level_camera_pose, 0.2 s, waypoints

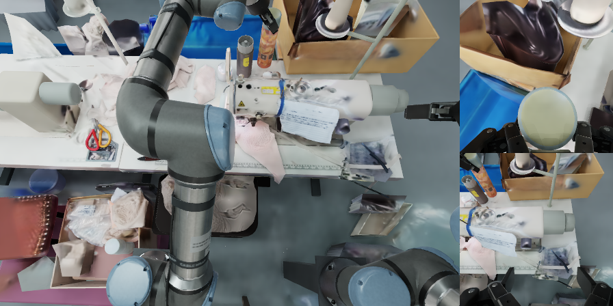R 423 483 284, 2 87 49, 100 -1 -3, 88. L 136 663 750, 45 87 22, 43 0 -90, 60. Camera 911, -1 93 37, 100 1 0
R606621321502587549600499497088 L534666437545587522543500410060

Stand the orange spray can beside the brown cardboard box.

L534678437545587522543500410020
